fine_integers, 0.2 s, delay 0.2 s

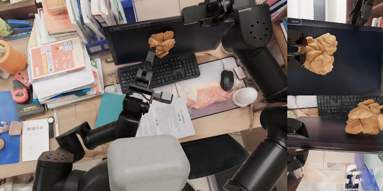R 650 -133 412, 43 17 -89, 82 34 47, 26. L 525 24 329, 98 -15 -10, -10 2 -99, 9. Camera 154 7 1118, 21 3 -98, 16 -99 0
65031,-13346,41209,15670,23355,5733,2605,52458,2414,32941,-11988,14054,-12590,898

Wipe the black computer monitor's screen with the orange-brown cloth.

64534,-13719,42913,15620,23310,5774,5558,47649,-4860,25659,-11001,17835,-12708,0
